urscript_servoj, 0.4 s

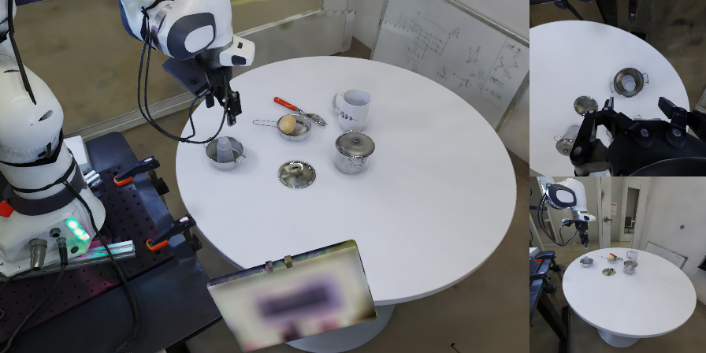R joints 15 10 -1 -152 -2 162 9, 406 106 154, -1 0 -100, -13 99 0, 87. Camera 64 -667 862, 34 57 -74, 85 -53 -1
servoj([0.2636, 0.1747, -0.0159, -2.6577, -0.0409, 2.8289, 0.1604])
rq_move(2)

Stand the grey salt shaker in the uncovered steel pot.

servoj([0.2591, 0.1708, -0.0114, -2.6601, -0.0295, 2.8285, 0.1502])
rq_move(0)
